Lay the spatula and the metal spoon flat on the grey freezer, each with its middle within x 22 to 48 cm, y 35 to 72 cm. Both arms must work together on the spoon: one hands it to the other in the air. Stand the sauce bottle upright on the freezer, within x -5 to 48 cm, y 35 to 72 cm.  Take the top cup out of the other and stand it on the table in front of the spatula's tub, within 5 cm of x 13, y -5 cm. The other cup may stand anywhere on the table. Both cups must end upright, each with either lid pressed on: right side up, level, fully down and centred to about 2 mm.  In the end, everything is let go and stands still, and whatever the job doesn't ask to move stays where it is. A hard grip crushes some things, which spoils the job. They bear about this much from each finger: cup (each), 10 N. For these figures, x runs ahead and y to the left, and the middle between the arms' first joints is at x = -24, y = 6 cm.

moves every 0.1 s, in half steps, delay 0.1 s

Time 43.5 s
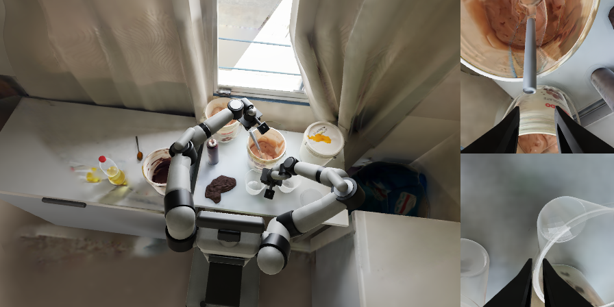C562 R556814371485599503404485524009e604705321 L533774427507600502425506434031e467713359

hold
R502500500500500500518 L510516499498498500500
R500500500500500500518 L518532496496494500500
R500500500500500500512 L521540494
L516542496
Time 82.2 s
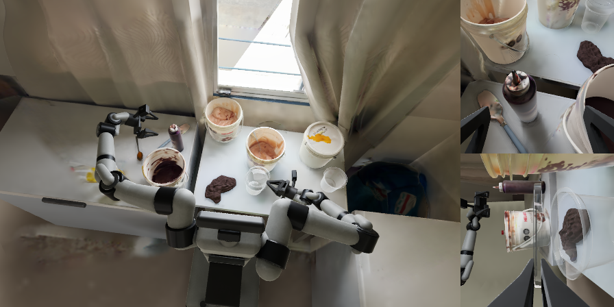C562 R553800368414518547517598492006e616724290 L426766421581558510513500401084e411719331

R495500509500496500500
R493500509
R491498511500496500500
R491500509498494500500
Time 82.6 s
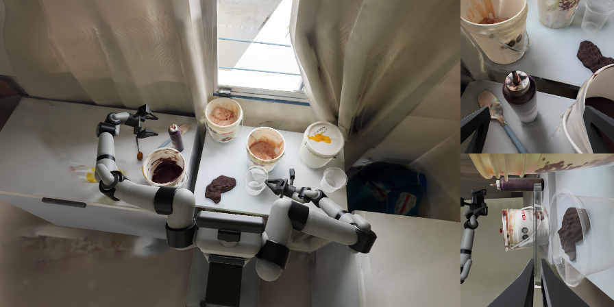C562 R551801369413520545517598491006e616727291 L426766421581558510513500401084e411719331

R497498508
R499494506
R502496502
R502496502
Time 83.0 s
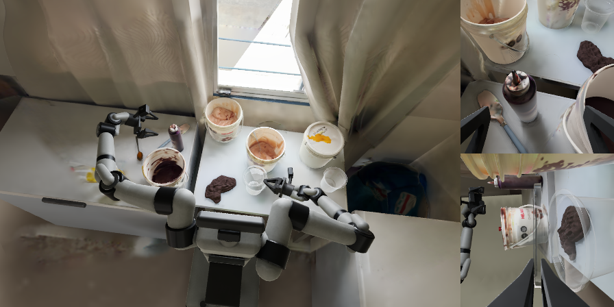C562 R551801370412521543518598490006e616729291 L426766421581558510513500401084e411719331

R502496502
R502494502
R502494502
R502496502
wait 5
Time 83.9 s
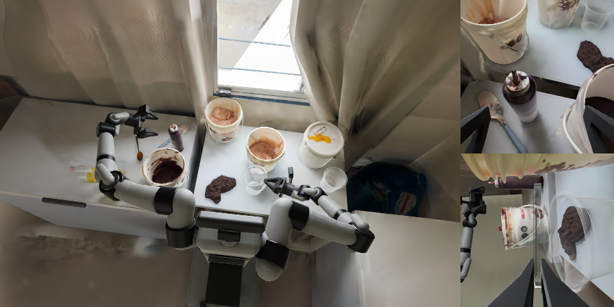C562 R551801370412520544518598491006e616730291 L426766421581558510513500401084e411719331

hold
R500510496
R499520492
R497522494
R496520496
R502514498
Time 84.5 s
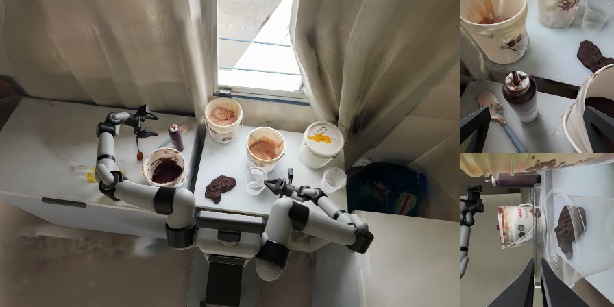C562 R551804369412520543518598491006e616731291 L426766421581558510513500401084e411719331

R506508497
R510506495
R511504491
R509506493500500500514
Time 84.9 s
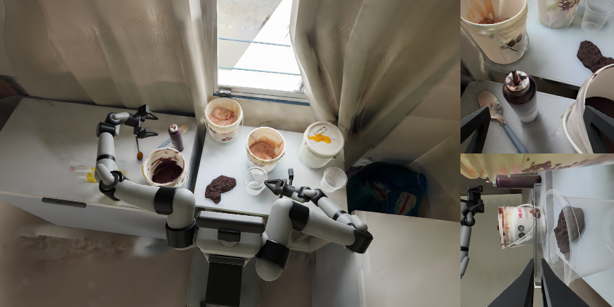C562 R552804369412519543517598492006e615732291 L426766421581558510513500401084e411719331

R506506495500500500512
R500504496498500500508
R500504496
R500504496
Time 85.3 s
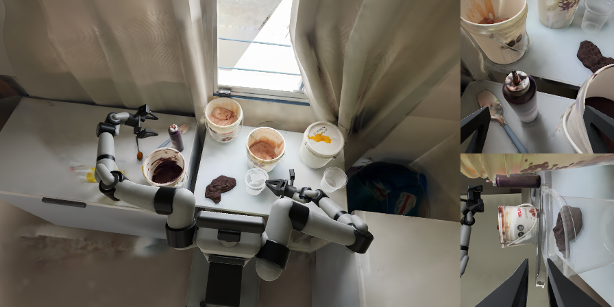C562 R553804368412519543518598492017e616731291 L426766421581558510513500401084e411719331

R500504498
R511500491
R525496485
R530494483
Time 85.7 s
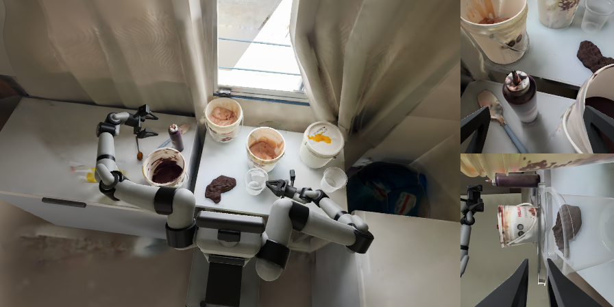C562 R555804367412520543518598492017e616729291 L426766421581558510513500401084e411719331

R529492485
R517484488
R507474493
R492470499498502498483
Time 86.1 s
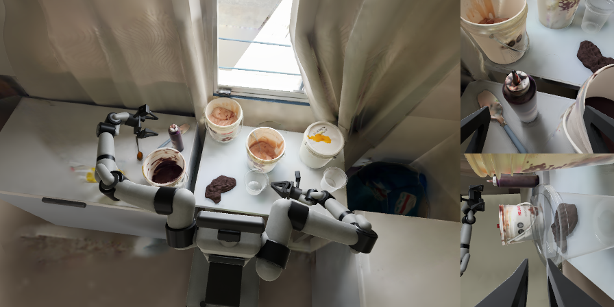C562 R560802365412521543519598491017e616724291 L426766421581558510513500401084e411719331

R483470506498502496483
R469494515492502485494
R458510524490504477500
R448512525490506479500
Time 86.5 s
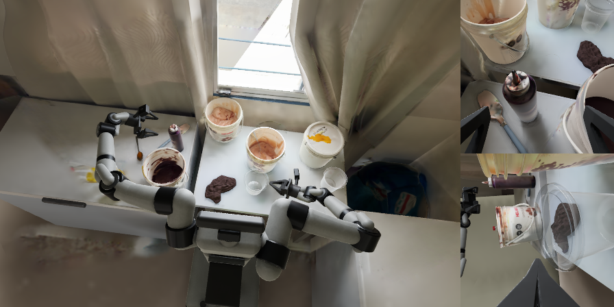C562 R555800368416532543528595485000e616722291 L426766421581558510513500401084e411719331

R452510521490504485500
R464508518493504489500
R477502512497502494500
R479500508497502494500
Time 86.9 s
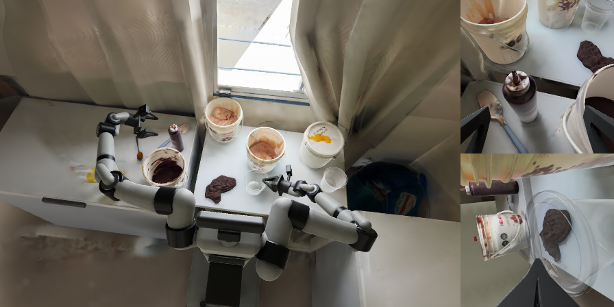C562 R548802371420541543536591480000e616726292 L426766421581558510513500401084e411719331

R481504508495502492500
R477500508495502494500
R479502508495502494500
R481502506497502494500
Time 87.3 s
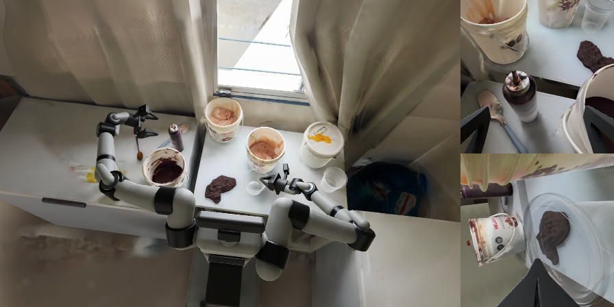C562 R546803373423547543541588477000e615728293 L426766421581558510513500401084e411719331

R481500506497502494500e495502511
R483502506495502494500e495502513
R491498511
R499498512
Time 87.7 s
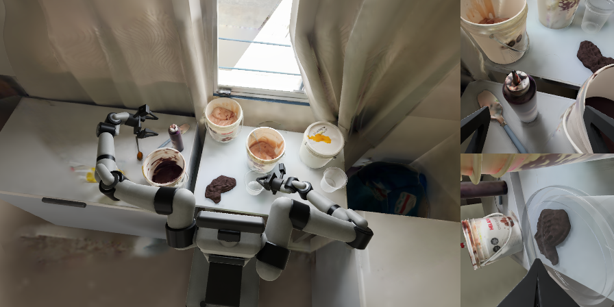C562 R542803374424550542543587475000e615729294 L426766421581558510513500401084e411719331

hold
hold
hold
hold
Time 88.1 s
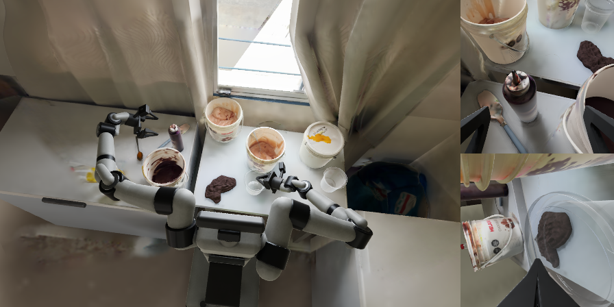C562 R542803374425550542544587475000e615729294 L426766421581558510513500401084e411719331

hold
hold
hold
R498514500
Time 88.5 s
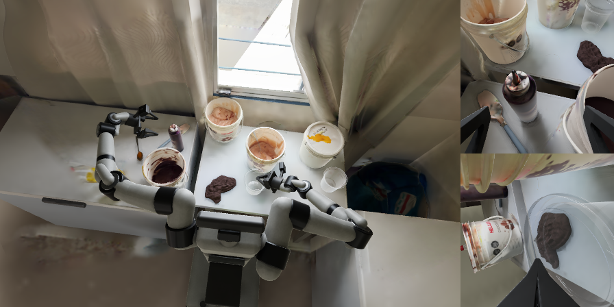C562 R542803374425550543544586475000e615730295 L426766421581558510513500401084e411719331

R494524503
R494520501
R496516498
R498516498
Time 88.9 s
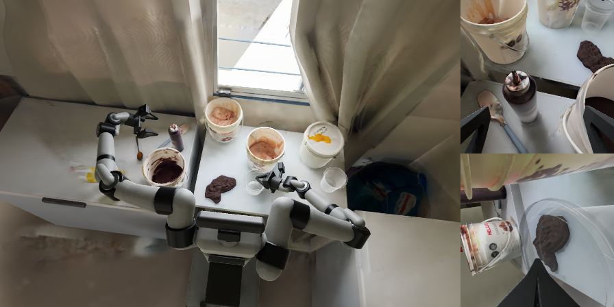C562 R542806375425550543543587475000e614732295 L426766421581558510513500401084e411719331

R500518496
R498516496
R500516498
R500516496
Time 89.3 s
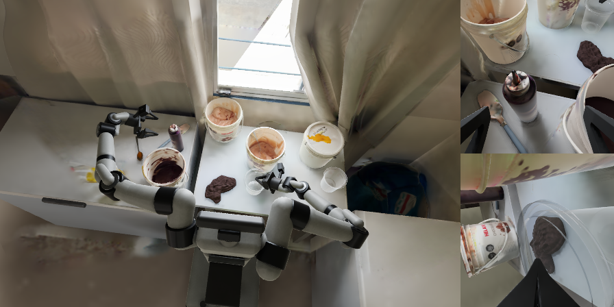C562 R541808375425550543543586475000e614734295 L426766421581558510513500401084e411719331

R502516496
R500516496
R502514496
R503512494
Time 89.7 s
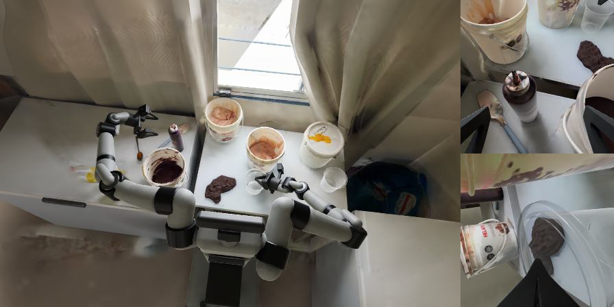C562 R541809376425549544543587475000e614736296 L426766421581558510513500401084e411719331

R505512493
R505512493
R505512493
R505512493
R505512493
R505512493
R505512493
R505512493
R505512493
R503512494
R505512493
R505500493
R505490493
R507476491
R509464491
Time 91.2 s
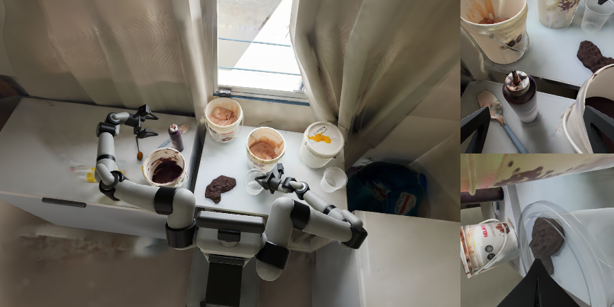C562 R542809375425550543543586474000e614733295 L426766421581558510513500401084e411719331

R517458486506496497500
R524462481514494495500
R535476472525490489500
R541486468531486485500
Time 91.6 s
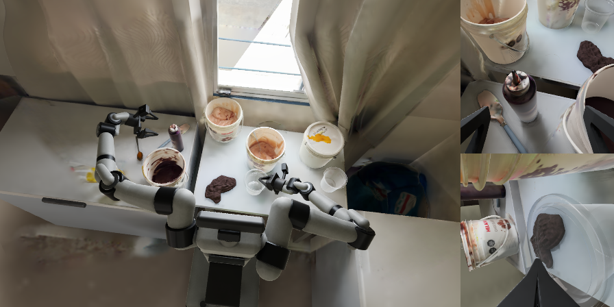C562 R547802372426550545548586484000e615723292 L426766421581558510513500401084e411719331

R546494461533484485500
R544496459533484485500
R542496457531486485500
R540494460529486487500
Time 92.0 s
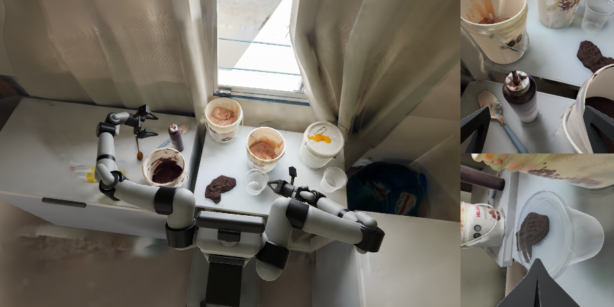C562 R558802365428548550560580509000e615711289 L426766421581558510513500401084e411719331

R546500455523488490536
R551504452519492492536
R557508452517494492528
R537504468512496495508
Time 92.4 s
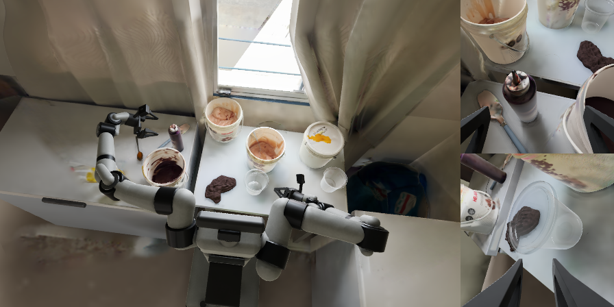C562 R568803357428545553564573525034e613704287 L426766421581558510513500401084e411719331

R533508468500502500500
R540510462495506507500
R557520452489510507500
R537510470492506505500
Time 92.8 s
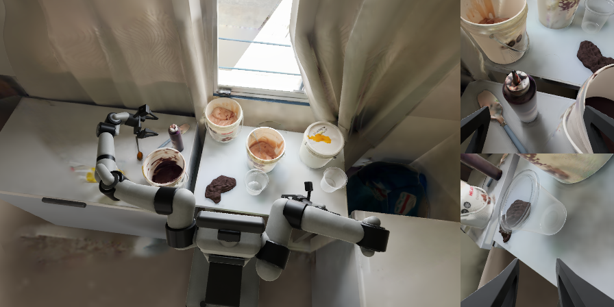C562 R577806349430546554564574521034e612701287 L426766421581558510513500401084e411719331

R526510477489508507500
R529512473483512514500
R540522460477516514500
R540522460475516515500
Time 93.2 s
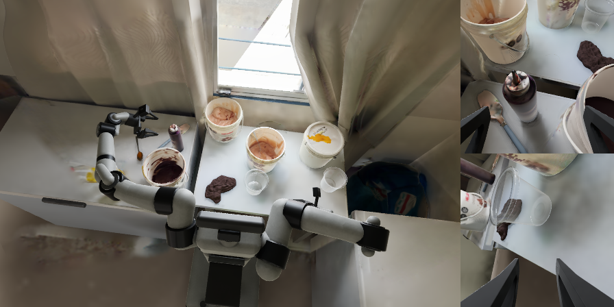C562 R585809345432547556561579508034e612701287 L426766421581558510513500401084e411719331

R536520462476516517500
R536518464478516516500
R537518466478516516500
R537518468478516516500
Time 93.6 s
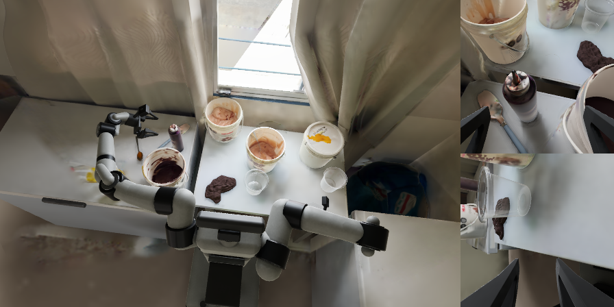C562 R593814336434551555552584486034e612702288 L426766421581558510513500401084e411719331

R537516472480514516500
R534516474480514516500
R533518472480516516500
R533518472480518518500
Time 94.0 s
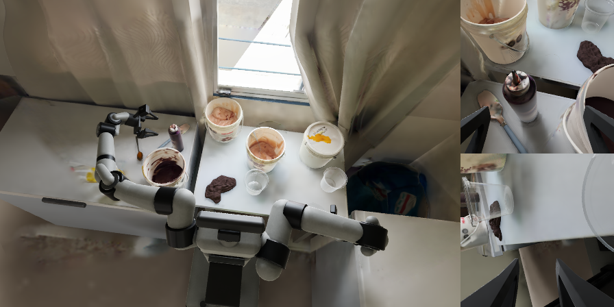C562 R602818329435554554542584467034e613706288 L426766421581558510513500401084e411719331

R539524472486520518500
R545528473494522517500
R532522481497518514500
R525520485505516514500
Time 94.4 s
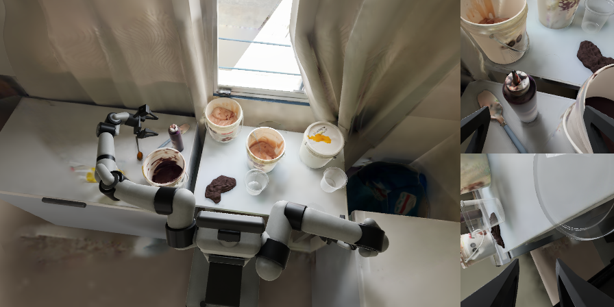C562 R612824322439553558529584455034e615714288 L426766421581558510513500401084e411719331

R531518493513518513500
R539526488521522510500
R533526491525522507500
R518518498519514506500
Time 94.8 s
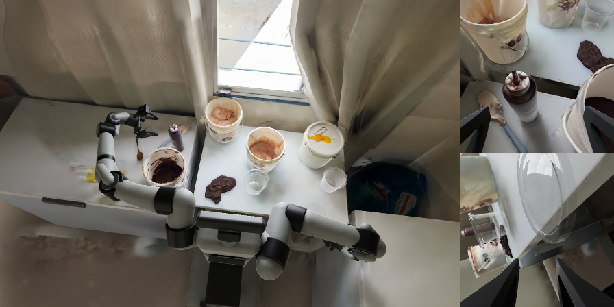C562 R620829319445542572518591462034e616723286 L426766421581558510513500401084e411719331

R514514503517512504500
R521510506519512504500
R520510502518512502500
R512510499515510505500
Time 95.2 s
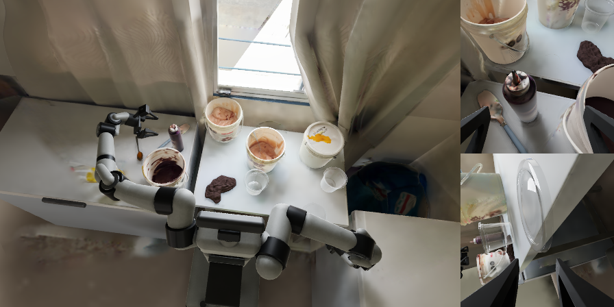C562 R624832318450534580515594470034e615731284 L426766421581558510513500401084e411719331

R508506503513508505500
R509502505512506503500
R508502503512506503500
R510504503512506503500
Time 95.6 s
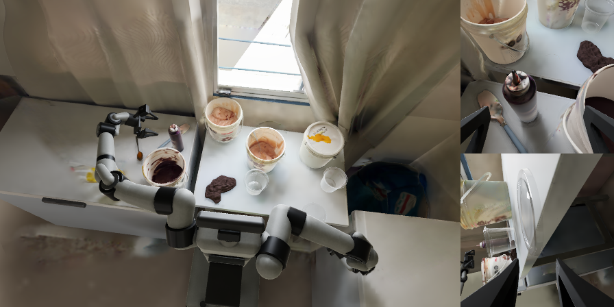C562 R626834317453528584512596475034e615737282 L426766421581558510513500401084e411719331

R511504505512508503500
R503500506508504503500
R499496506
R499494508
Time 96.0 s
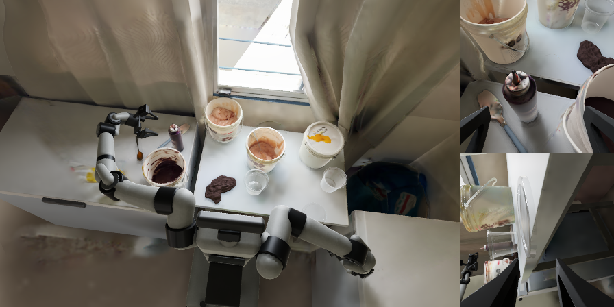C562 R628835317456524586511597478034e614740281 L426766421581558510513500401084e411719331

R501494508
R499494508
R499494508
R496496504
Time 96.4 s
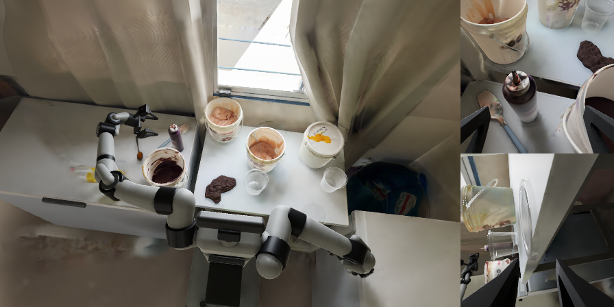C562 R628835317456523587511597479034e614740281 L426766421581558510513500401084e411719331

R496496502
R498498502
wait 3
R490502517
R479504530502496500500
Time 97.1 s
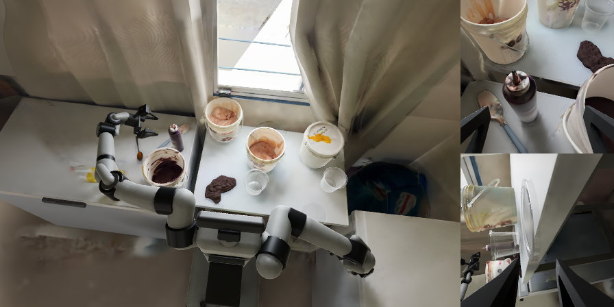C562 R627834318455522587510598480034e614740281 L426766421581558510513500401084e411719331

R483506526
R490506521
R490508521
R488506523
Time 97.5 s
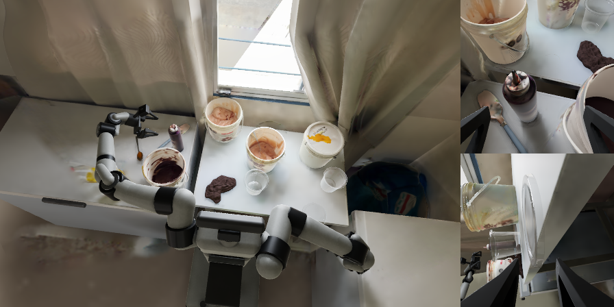C562 R624835322454521586510598481034e614740282 L426766421581558510513500401084e411719331

R493506515
R495506513
R497508512
R494506517
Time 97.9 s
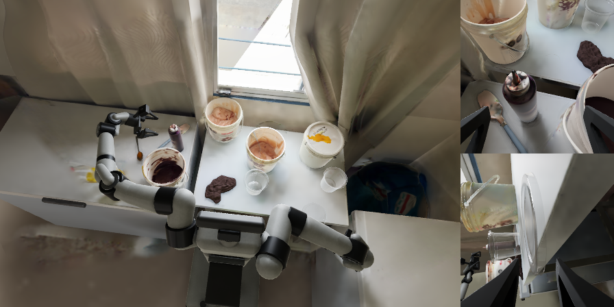C562 R622836325454522586510598481034e614740282 L426766421581558510513500401084e411719331

R494506519
R498504516
R501504510500500500471
R503502506500500500471
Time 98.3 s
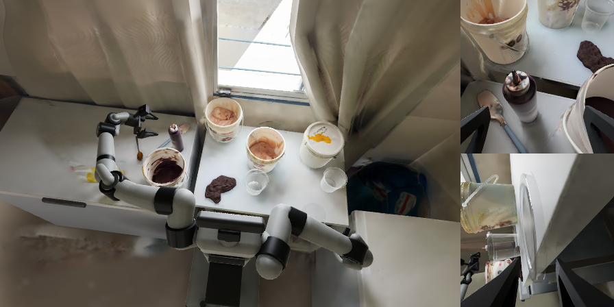C562 R621836327454521586510598481022e614740282 L426766421581558510513500401084e411719331

R502502504500500498484
R502504498
R502504498
R502504498
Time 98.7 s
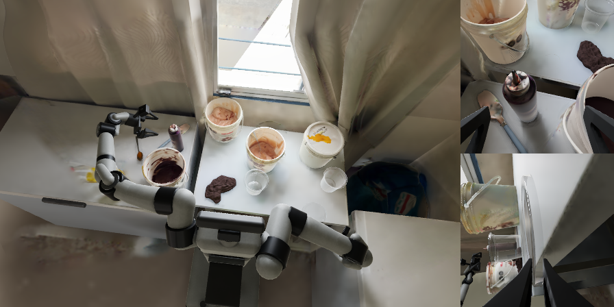C562 R621836328454520586510598482010e614740283 L426766421581558510513500401084e411719331

R502504498
R502504498
R500506496
R500504496
R500504498
R500504498
R500504498
R500502496
R500502496
R500504498
R498504498
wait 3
R500476498
R500450498
R507428505502494498491
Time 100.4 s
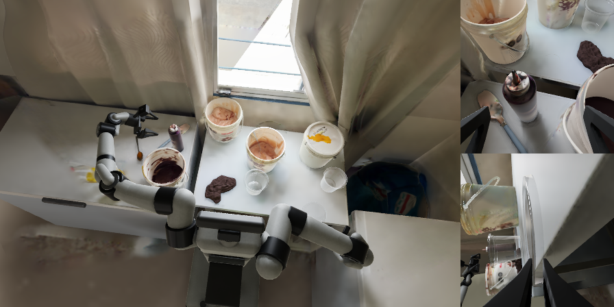C562 R620833327454523586510597479009e615736284 L426766421581558510513500401084e411719331

R516418522507490493492
R525404544514480484500
R528398555516472480500
R531396563518470478500
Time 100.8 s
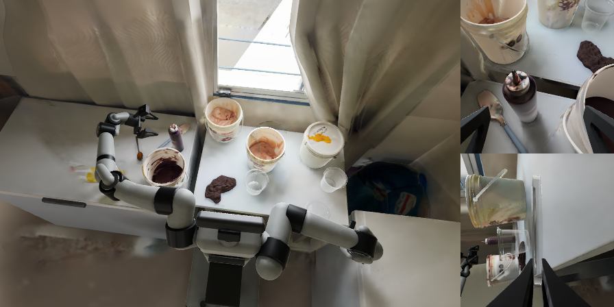C562 R624819331446527580522596482007e616723287 L426766421581558510513500401084e411719331

R529394567520468480505
R525404564517472486500
R525412562515478490500
R524430558512488495500
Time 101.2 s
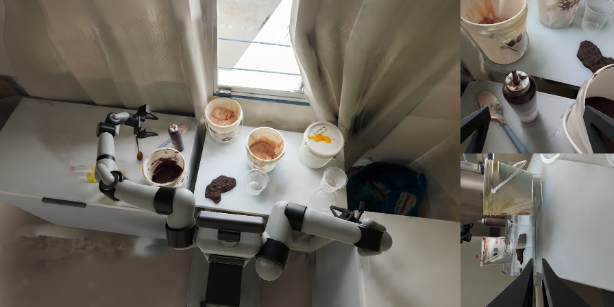C562 R630803343436529571537593496007e616714289 L426766421581558510513500401084e411719331

R528440555508494499500
R526458554505500506500
R524470556503508510500
R520492552500516518500
